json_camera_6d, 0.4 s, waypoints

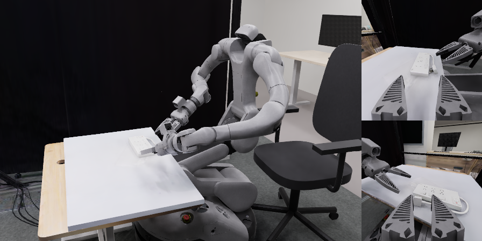R -98 69 1631, -66 65 -38, -67 -28 69, 60. L -123 136 1504, -46 19 87, 85 -19 49, 119. Camera 701, 0 -94 -34
{"right": {"position": [-0.098, 0.069, 1.631], "rotation": [-0.338, -0.711, -0.617, -0.673, -0.276, 0.687], "gripper": 0.060}, "left": {"position": [-0.123, 0.136, 1.504], "rotation": [-0.255, -0.964, 0.071, 0.851, -0.189, 0.490], "gripper": 0.119}}

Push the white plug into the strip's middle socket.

{"right": {"position": [-0.083, 0.088, 1.616], "rotation": [-0.352, -0.781, -0.515, -0.530, -0.288, 0.798], "gripper": 0.061}, "left": {"position": [-0.154, 0.139, 1.526], "rotation": [-0.184, -0.977, 0.105, 0.923, -0.136, 0.360], "gripper": 0.119}}
